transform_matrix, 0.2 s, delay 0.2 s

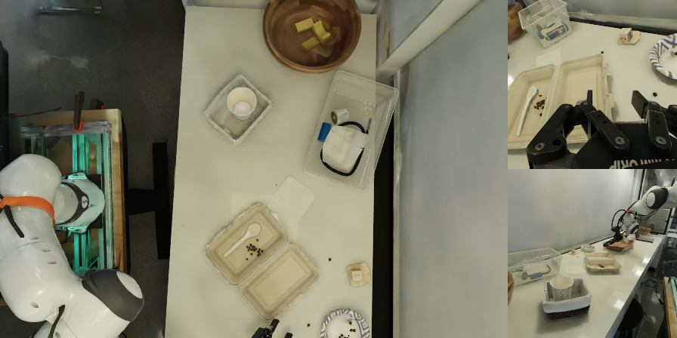R 590 -394 102, 56 65 -51, 58 -75 -32, 60. Camera 528 -14 1133, 1 8 -100, 100 -6 0
matrix: 0.594 0.581 0.557 0.590 0.121 -0.748 0.652 -0.394 0.796 -0.320 -0.514 0.102; gripper: 0.060

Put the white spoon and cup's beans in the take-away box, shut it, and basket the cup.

matrix: 0.621 0.569 0.539 0.585 0.104 -0.742 0.662 -0.413 0.777 -0.355 -0.520 0.093
